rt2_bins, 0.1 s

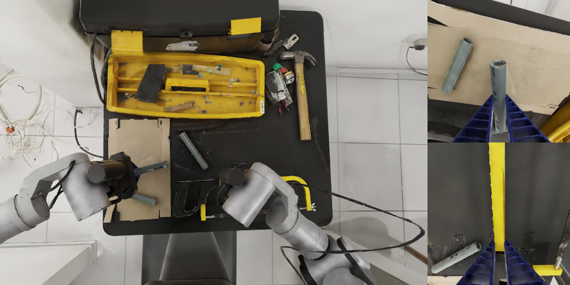R 218 -106 63, 0 0 -100, -100 -8 0, 16. L 249 161 61, 4 -13 -99, 96 28 0, 20. Camera 285 7 870, 7 -10 -99, 1 -100 10

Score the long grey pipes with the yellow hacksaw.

0 128 128 127 128 128 128 255 128 128 128 128 128 128 255
